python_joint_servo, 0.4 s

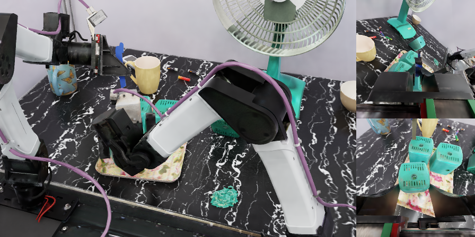R joints 81 117 66 18 50 27, 198 155 71, 84 41 -35, 43 -90 0, 83. L joints 10 80 43 9 71 0, 328 206 193, 45 -88 -15, -76 -47 45, 11. Camera -475 -183 714, 76 23 -61, 30 -95 0
right.servo_j([1.410, 2.046, 1.146, 0.316, 0.871, 0.467])
right.gripper.move(0.083)
left.servo_j([0.179, 1.402, 0.749, 0.159, 1.239, -0.005])
left.gripper.move(0.011)

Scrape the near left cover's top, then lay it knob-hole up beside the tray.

right.servo_j([1.411, 2.017, 1.161, 0.324, 0.871, 0.472])
right.gripper.move(0.042)
left.servo_j([0.082, 1.636, 1.041, -0.061, 1.181, 0.081])
left.gripper.move(0.000)
